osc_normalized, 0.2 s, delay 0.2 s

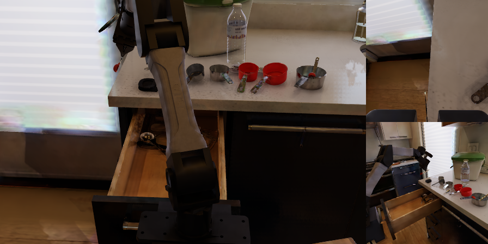R 576 231 99, 67 28 -69, 7 -94 -32, 0. Camera -543 -15 553, 85 5 -52, 6 -100 0

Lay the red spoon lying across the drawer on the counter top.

[-0.002, -0.001, -0.041, -0.002, 0.022, 0.000, 0.99]
